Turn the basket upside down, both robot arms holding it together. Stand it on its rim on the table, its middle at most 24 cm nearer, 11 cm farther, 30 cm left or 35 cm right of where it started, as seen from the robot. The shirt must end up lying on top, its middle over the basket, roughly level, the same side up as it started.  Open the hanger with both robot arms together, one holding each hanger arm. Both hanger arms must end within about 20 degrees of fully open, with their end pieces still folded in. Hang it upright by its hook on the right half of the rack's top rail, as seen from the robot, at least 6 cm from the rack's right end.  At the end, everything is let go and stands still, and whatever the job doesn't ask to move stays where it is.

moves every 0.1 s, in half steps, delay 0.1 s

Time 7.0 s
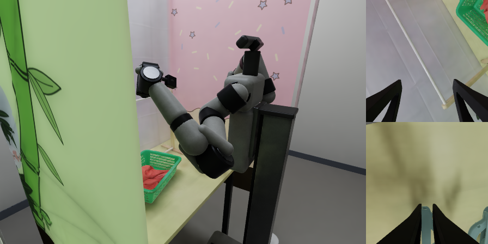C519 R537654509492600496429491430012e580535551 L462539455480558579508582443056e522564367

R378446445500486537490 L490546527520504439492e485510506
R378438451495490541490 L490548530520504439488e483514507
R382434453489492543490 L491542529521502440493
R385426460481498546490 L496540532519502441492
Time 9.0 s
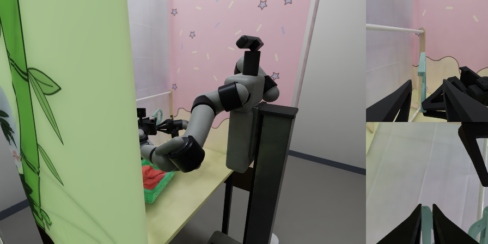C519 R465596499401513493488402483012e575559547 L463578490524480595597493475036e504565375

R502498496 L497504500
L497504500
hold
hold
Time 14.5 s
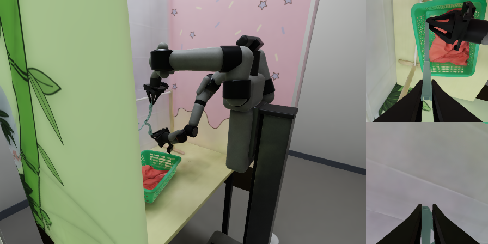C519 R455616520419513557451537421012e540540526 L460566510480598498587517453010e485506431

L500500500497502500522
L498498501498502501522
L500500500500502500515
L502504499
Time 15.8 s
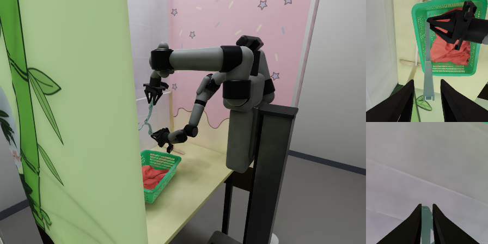C519 R455616520419513557450537422012e541540526 L460566511480598498586517452033e486505430

L486486461500508500513
Re516516518 L475488442500512500510
R502494496490504503490e522516526 L460506418499516498515e510488409
R508492494478506504490 L453518408499520498510e514494401
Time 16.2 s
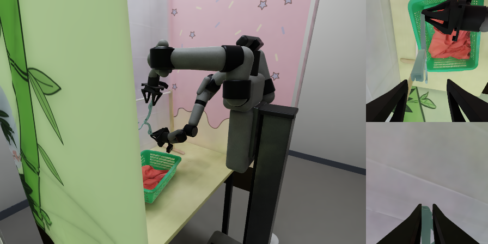C519 R455614519420514558448534421012e542541528 L456564502481598500581516443050e487504419

R511482487461512504490 L450536398497524500515
R505468484449516508490 L448546397497526500511
R502460479444514511490 L448558402497530500515
R504460482445512510490 L450564408497532500510
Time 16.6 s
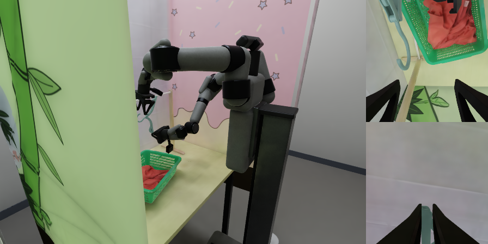C519 R457611515425531559440505420012e546541533 L448573483483598503567514427068e490505402

R505460486445508513490 L458570419494534499515
R501456484445504516490 L462576427492536499510
R502456489444502518490 L465578439493536500512e496534474
R504456485444500518490 L474582450493538500507e490540483
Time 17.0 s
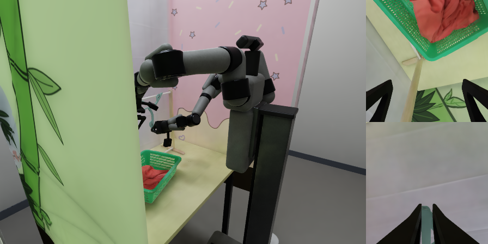C519 R458602511424545546438468429012e553540540 L441587470485599504544510411085e492509394

R504456485444496518490e549508534 L481584464492538499505
R502454486445494520490e552510534 L488584474489538498500
R500448490448492523490 L494578492490540500500
R502450489448488523490 L505574511491542501500
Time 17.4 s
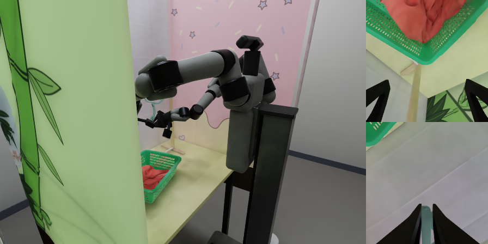C519 R458592506416548524447434447012e563543546 L439604464487599500518503402089e489516394

R503454488448482523490 L513574518491540501500
R506456491450480524490 L518574521490538503500
R507456493453478524490 L523570528488536501500e479558525
R509458491454474526490e553516516 L531570532488534501500e480562527
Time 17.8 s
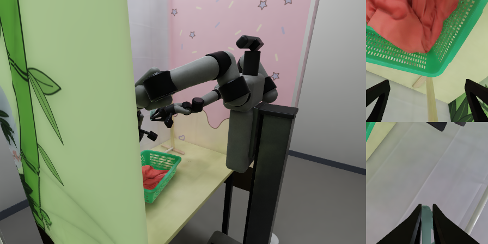C519 R458582502408538495465411469012e574548551 L442618467485599498491496401089e485525399

R513458493457468526490e547506513 L533568535488530501500
R514458495460464524490 L540564538487530502500
R518462501468460524490 L541560542488524504500
R525474504471458521490 L543556545490522503500
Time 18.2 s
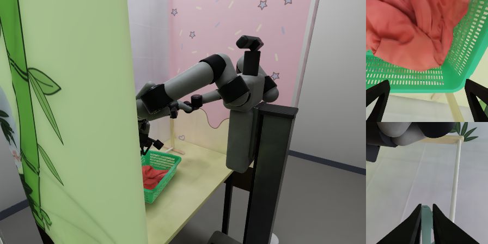C519 R461572498409515462487401492012e581550553 L449630475483598494471489405089e481535406

R537492507479452518490 L540552548492516503500
R545496507489448518490 L538546549494512505500
R543508511499458513490 L532538544495506504500e500552530
R539510509505468511490e505528496 L522530541e500548524
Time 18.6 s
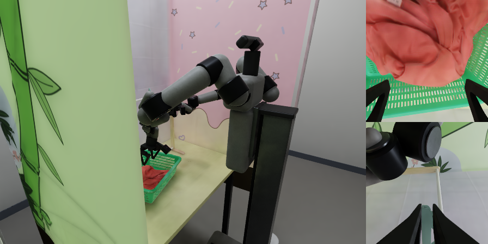C519 R469572499426501433498400500012e583551553 L458639484482598491462484409089e480543412

R524506502505482506490e508530497 L509516523
R508508504 L499504508
R506512498 L490498500
R504506499 L489498498
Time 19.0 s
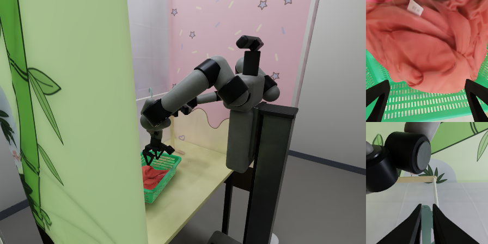C519 R471572500430500428501400500012e583554553 L460641487483598491462485409089e480547415

R504506499 L489498498
R504506499 L489498498
R503504500 L492498499
L494500499
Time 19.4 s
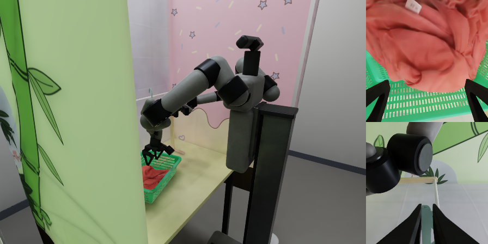C519 R472572500431500428501400499012e583554553 L459641487481598491463484409089e480547415

hold
hold
hold
hold
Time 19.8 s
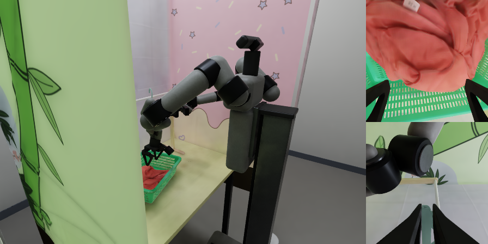C519 R472573500431500428501400499012e583555553 L459641487481598490463484408089e480547415

R494504512
R489508523
R476512542500502503490e490536490
R473514552499502506490e484546485
R477528539
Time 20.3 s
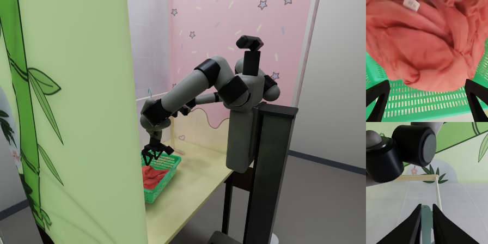C519 R469574505431500427503400498012e582558552 L459641487481598490463484408089e480547415

R487538519
R493528507e493544480
R495524506e499550478
R497524500
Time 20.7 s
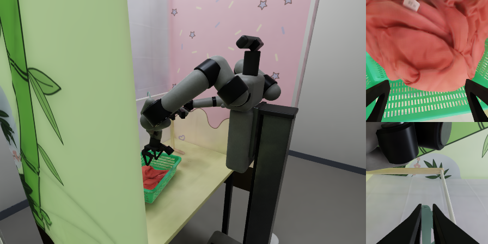C519 R467581511430500428503400497012e579565549 L459641487481598490463484408089e480547415

R502520489
R500510497e502522489
Re503520490
hold
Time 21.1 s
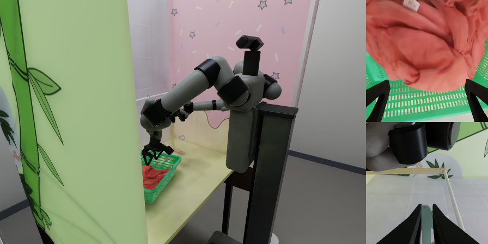C519 R467584511430500428502400498012e580570547 L459641487481598490463484408089e480547415

R498494494
R498492497
R499492498
R499496498
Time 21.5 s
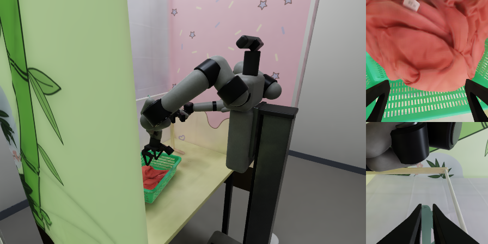C519 R467584510431500428502400498012e580571546 L459641487481598490463484408089e480547415

hold
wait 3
R498498501500502500530
R500498500498502501530
R501500502500500500525
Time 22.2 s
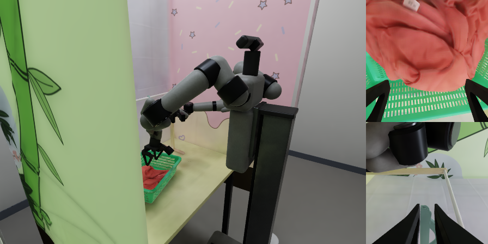C519 R467583509431499428503400498036e580571546 L459641487481598490463484408089e480547415

R501504504499500498506
hold
hold
hold
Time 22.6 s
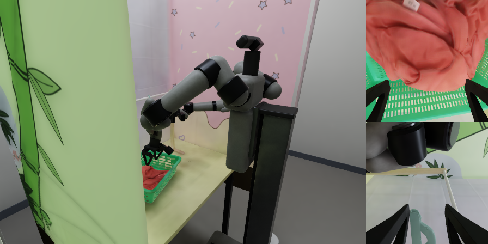C519 R467584509431499428503400498041e580571546 L459641487481598490463484408089e480547415

R512502513493500493500
R526504526486500488500
R558512539488494479500
R581514543490486475500e546478519
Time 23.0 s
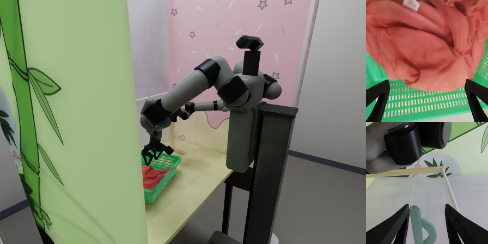C519 R472583513432497427496400507041e583569548 L459641487481598490463484408089e480547415

R596534534517474485507e541490512
R600550522539466499507
R571592520554476500509
R537612530560492501506
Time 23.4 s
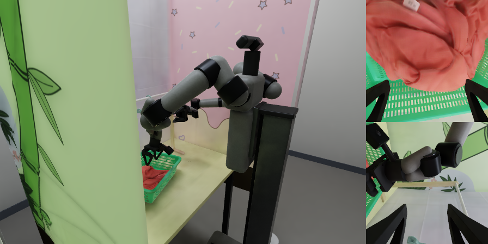C519 R490594520447520418490402482049e590569549 L459641487481598490463484408089e480547415

R507620530560508501506e524554472
R494620519559514499500e526552471
R485620511559520497500
R484616505560522494500
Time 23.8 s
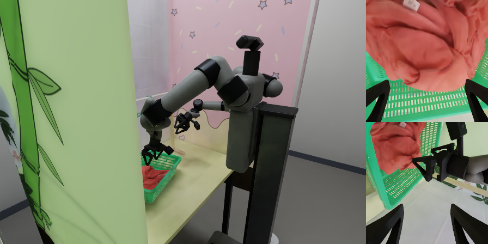C519 R489617527439552440486419443054e595576545 L459641487481598490463484408089e480547415

R486606488557522490500
R491598477556524489500e522522479
R494570467543520491500e517516483
R500546473533514491500
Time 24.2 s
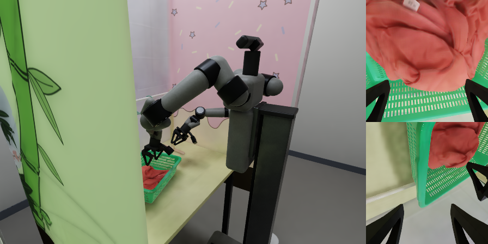C519 R486637523437573473471446421054e598581541 L459641487481598490463484408089e480547415

R497520492519510496500
R496502491506502501500
R496498495
hold
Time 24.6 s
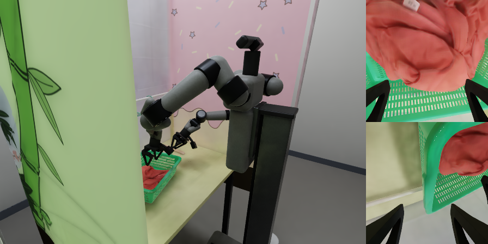C519 R486639523438576483466454418054e599582539 L459641487481598490463484408089e480547415

hold
hold
hold
R499500496
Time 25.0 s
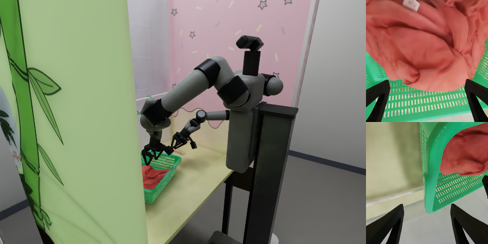C519 R486639523438576483466454418054e599582539 L459641487481598490463484408089e480547415

hold
hold
hold
hold
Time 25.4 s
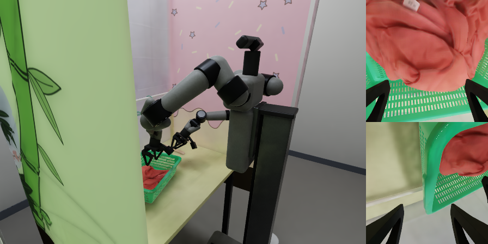C519 R486639523438576483466454418054e599582539 L459641487481598490463484408089e480547415

hold
hold
hold
hold
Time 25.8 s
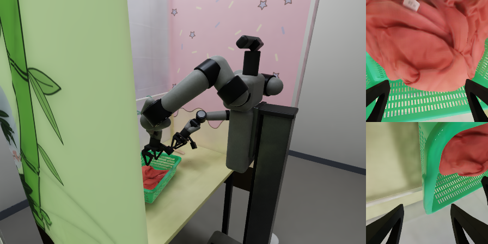C519 R486639523438576483466454418054e599582539 L459641487481598490463484408089e480547415

hold
hold
hold
hold
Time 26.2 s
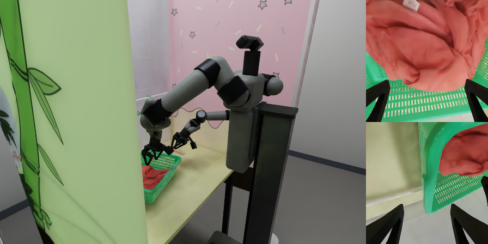C519 R486639523438576483467454418054e599582539 L459641487481598490463484408089e480547415

hold
hold
hold
hold
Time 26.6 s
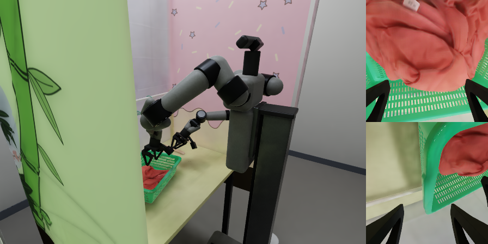C519 R486639523438576483467454418054e599582539 L459641487481598490463484408089e480547415

hold
hold
hold
hold
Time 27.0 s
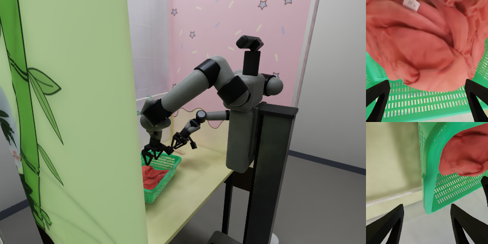C519 R486639523438576483467454418054e599582539 L459641487481598490463484408089e480547415

hold
hold
hold
hold
hold
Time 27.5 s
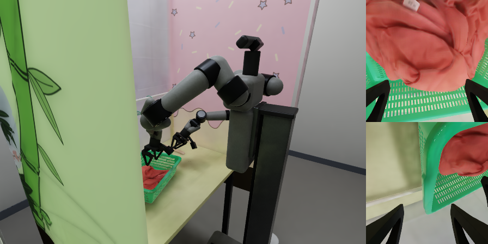C519 R486639523438576483467454418054e599582539 L459641487481598490463484408089e481548415

hold
L497512500
L496524498
L496544501
L499558506
L502552506
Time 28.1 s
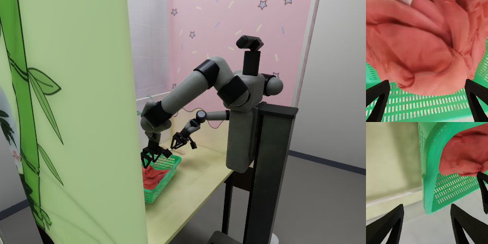C519 R486639523438576483467454418054e599582539 L455648486479597489465482408089e481551417

L506542505
L502524496
L498512484
L496504478503502498500e504504478
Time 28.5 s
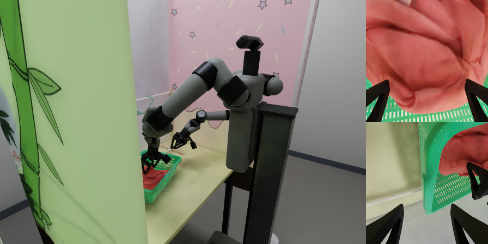C519 R486639523438576483467454418054e599582539 L455653486480597490464483408089e482555418

L494502472e503502473
L502512486516502491500
L509520499531502485500
L506522498528500487500
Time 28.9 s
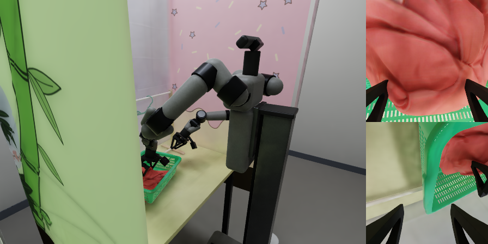C519 R486639523438576483467454418054e599582539 L453655483484599502464496407089e482555414

L506520498517502490500
L509512506510502493479
L514508505504502495479
L516508501502502496486
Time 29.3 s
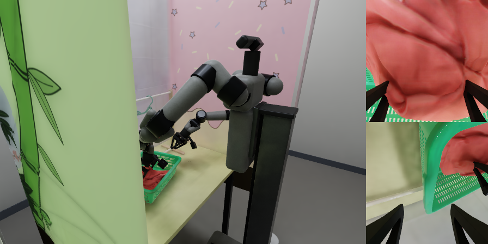C519 R486639523438576483467454418054e599582539 L452656483486599509465504406082e483556411

L516508501500502497486
L516508501500502497487
L516508501
L514508499
L513508501
L512508499
L512506499
L513506501
L512506499
L512508499
L512508499
L510506497
L512506499
L510508497
L510508497
L509506499
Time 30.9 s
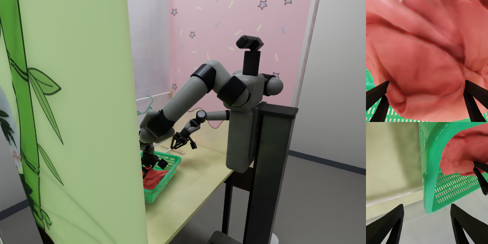C519 R486639523438576483467454418054e599582539 L453657483487599509464504407082e483556411

L504502499
hold
hold
hold
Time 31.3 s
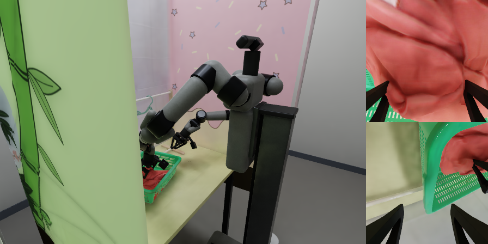C519 R486639523438576483467454418054e599582539 L453657483487599509464504407082e483556411

L499484498
L500466500
L497420502
L478378501
